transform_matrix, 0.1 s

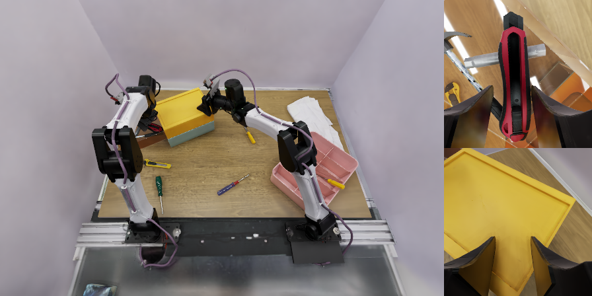R 515 129 163, 46 86 -22, 88 -47 2, 43. L 435 377 120, 24 52 -82, 92 -38 3, 46. Camera -111 44 854, 50 -1 -87, -1 -100 0
right matrix: 0.083 0.883 0.461 0.515 0.202 -0.468 0.860 0.129 0.976 0.021 -0.217 0.163; gripper: 0.043
left matrix: 0.298 0.924 0.240 0.435 0.763 -0.382 0.522 0.377 0.573 0.028 -0.819 0.120; gripper: 0.046

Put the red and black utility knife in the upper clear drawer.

right matrix: 0.109 0.884 0.455 0.512 0.225 -0.468 0.855 0.129 0.968 0.009 -0.250 0.145; gripper: 0.044
left matrix: 0.295 0.934 0.202 0.424 0.740 -0.357 0.570 0.386 0.605 -0.018 -0.796 0.115; gripper: 0.047
